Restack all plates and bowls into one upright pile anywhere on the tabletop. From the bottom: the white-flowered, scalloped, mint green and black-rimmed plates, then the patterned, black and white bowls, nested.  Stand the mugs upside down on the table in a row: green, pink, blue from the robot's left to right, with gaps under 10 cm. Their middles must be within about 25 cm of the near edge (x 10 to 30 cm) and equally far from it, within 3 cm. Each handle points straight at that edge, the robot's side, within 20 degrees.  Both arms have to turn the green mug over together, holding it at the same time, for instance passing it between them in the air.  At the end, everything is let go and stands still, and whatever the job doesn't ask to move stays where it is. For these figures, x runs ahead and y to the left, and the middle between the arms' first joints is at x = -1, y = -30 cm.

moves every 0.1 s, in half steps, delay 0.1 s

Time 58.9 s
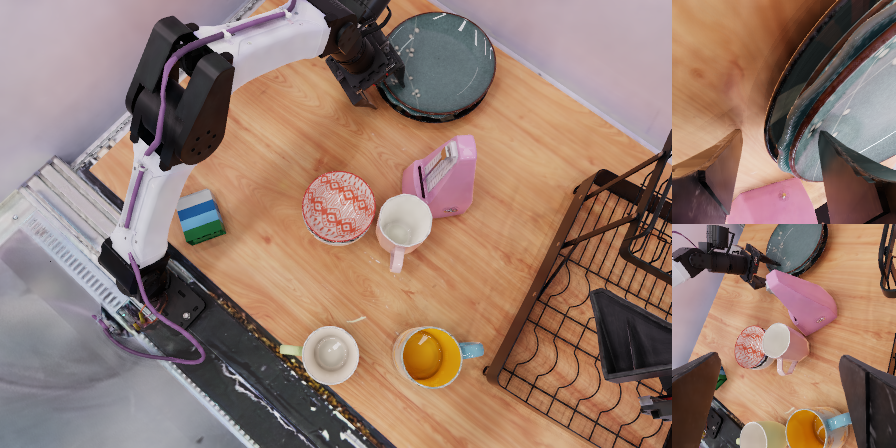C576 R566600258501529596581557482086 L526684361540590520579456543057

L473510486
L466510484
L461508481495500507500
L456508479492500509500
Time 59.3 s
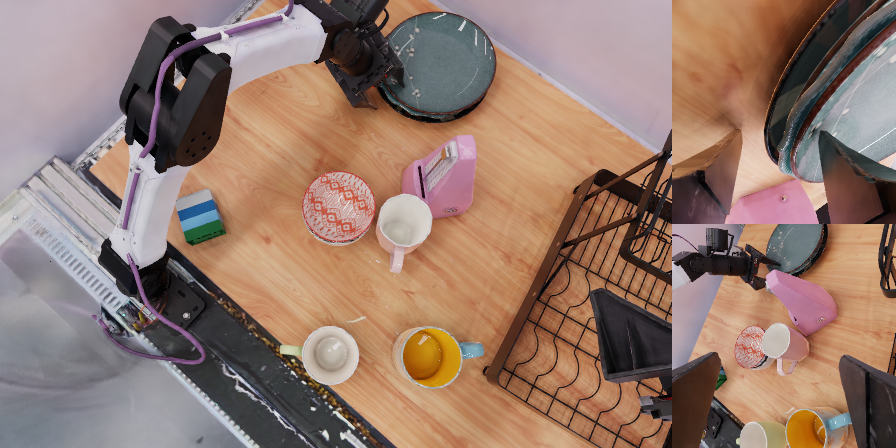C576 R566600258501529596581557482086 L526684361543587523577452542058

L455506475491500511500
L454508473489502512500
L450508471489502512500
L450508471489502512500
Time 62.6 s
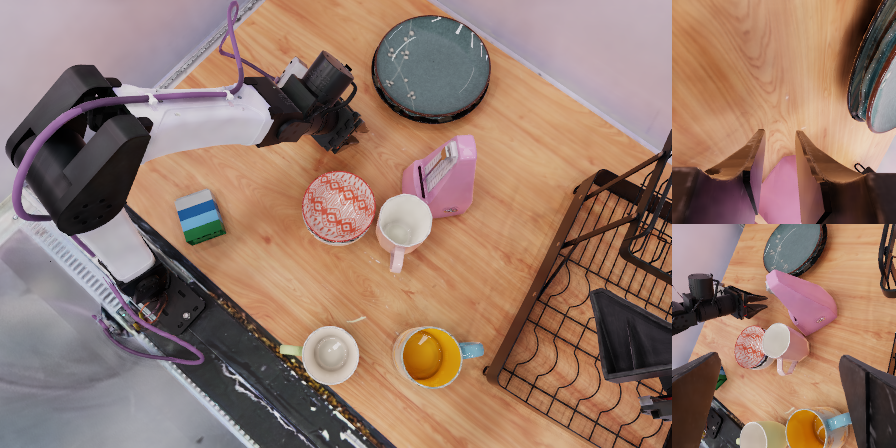C576 R566600258501529596581557482086 L513681339540579547561439551023

L595410536547464432500
L587410542538472440500
L578422547530480449500
L568436545521486459500
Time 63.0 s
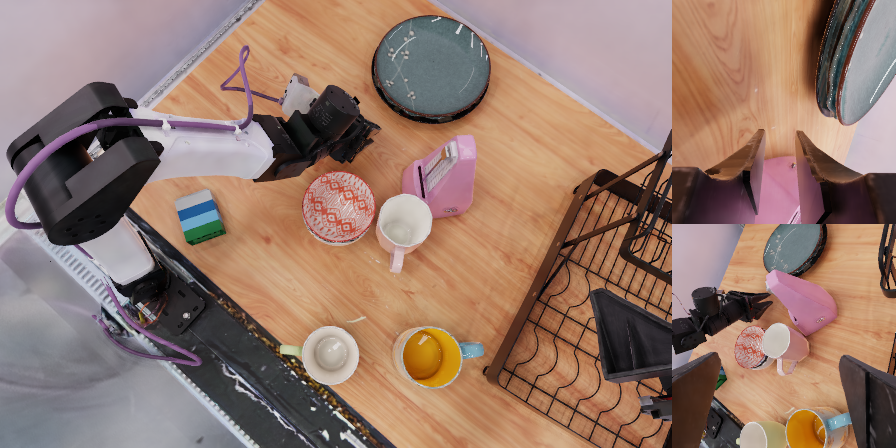C576 R566600258501529596581557482086 L518678341544565562546424547023

L562446540516492466500
L561450535513496468500
L564444536513496468500
L569440536513498466500
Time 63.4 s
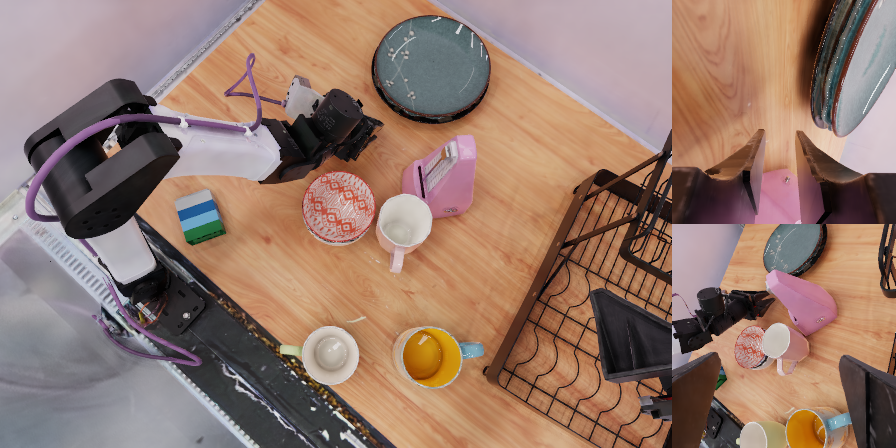C576 R566600258501529596581557482086 L519681342542564564545424547023

L570438538513498466500
L570432538515498464500
L565428534515498464500
L564424533515498464500
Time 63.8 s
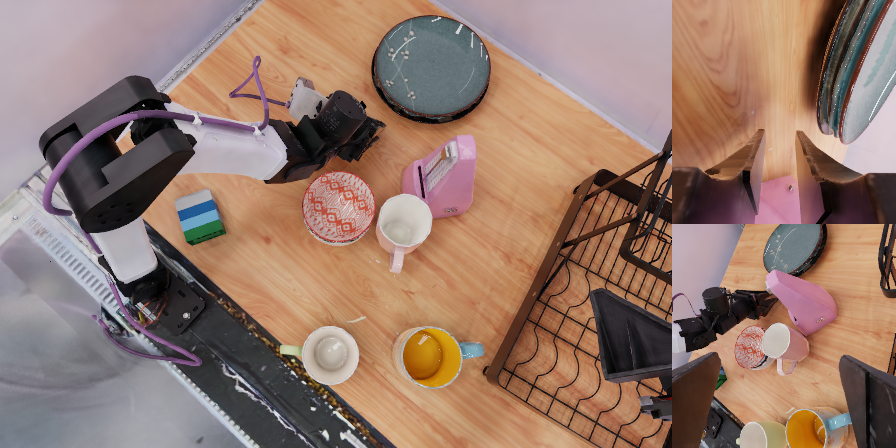C576 R566600258501529596581557482086 L520683343542564564544424547023

L560424531513498466500
L560426531514498467500
L558426529513498468500
L554430528511498470500
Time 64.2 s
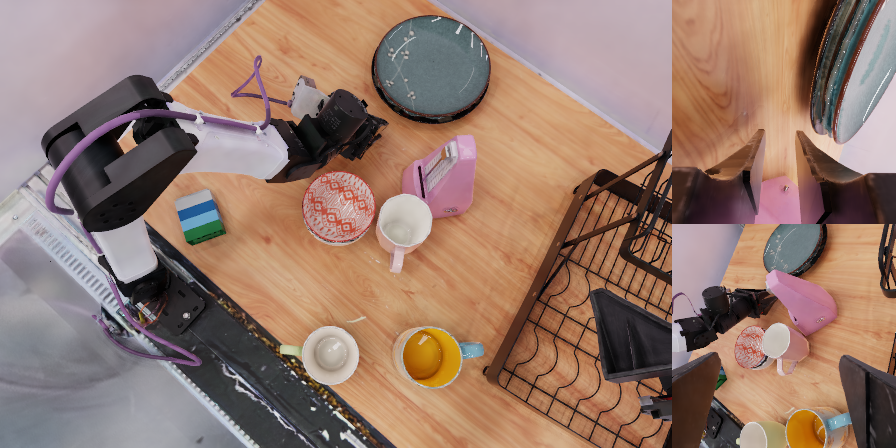C576 R566600258501529596581557482086 L522681344544562565542422546023

L539446519511500475500
L526466509507500484500
L514484501505502491500
L509492498
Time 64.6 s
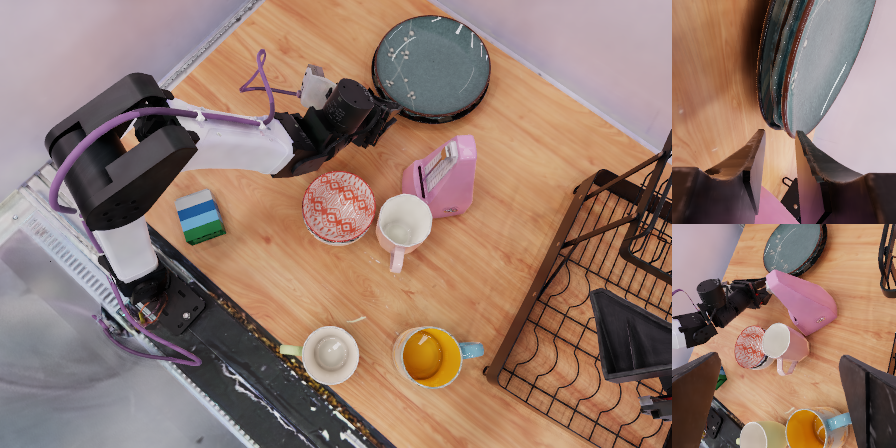C576 R566600258501529596581557482086 L527674348549554568533416543023

L503496497
hold
L499502496
L499506496
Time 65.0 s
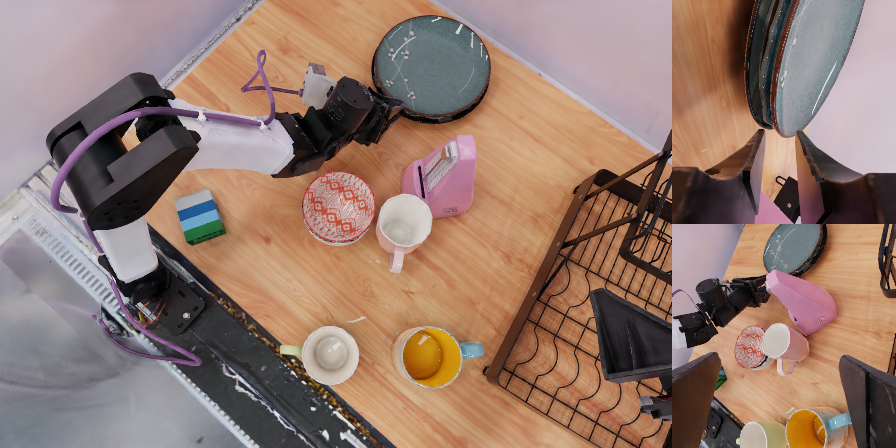C576 R566600258501529596581557482086 L528673348550552569531415542023

L497506497
L496506498
L496506498
L497506497
L497506497
L497506497
L496506498
L496506498
L496504498
L497504497
L497504497
L500508503
L501512507
L504512507
L508514509497500503500
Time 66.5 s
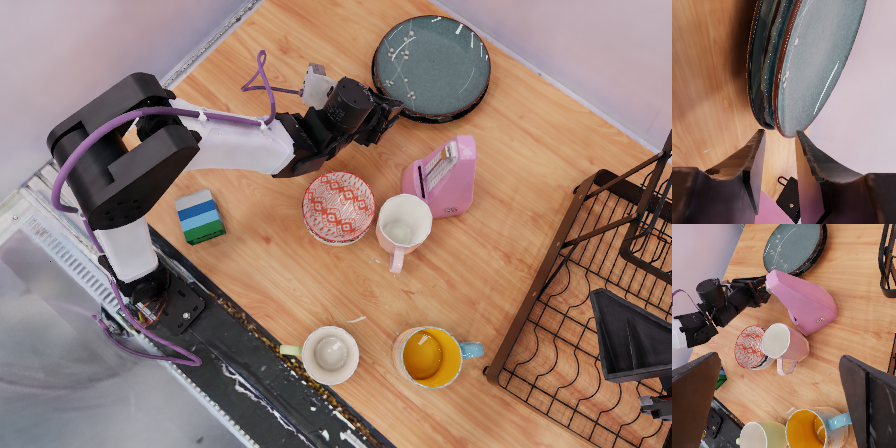C576 R566600258501529596581557482086 L528675348550553568532415542023

L512508514
L514500517
L514492517
L511486517
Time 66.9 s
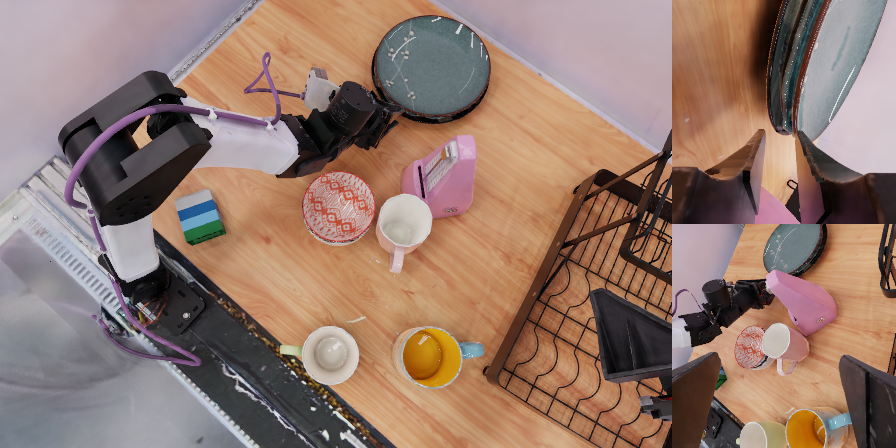C576 R566600258501529596581557482086 L528678348549556567535417544023

L508484516
L508484516
L507484515
L506486513
